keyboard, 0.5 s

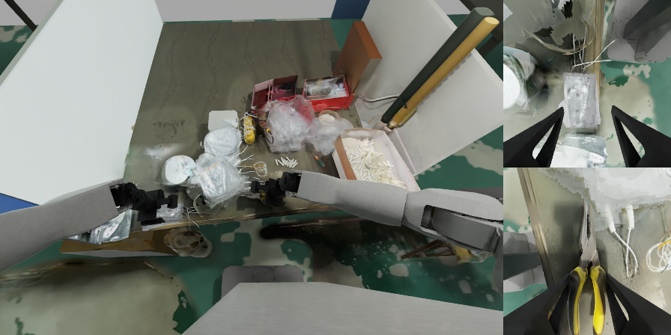R 59 851 285, -37 93 6, 11 -2 99, 53. L -343 764 200, 17 99 1, 11 0 -99, 75. Base. Head 0 63. Camera 880, -1 89 45, 100 1 0

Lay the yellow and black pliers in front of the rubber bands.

R> a4 f9 s6 k1 j1 z19
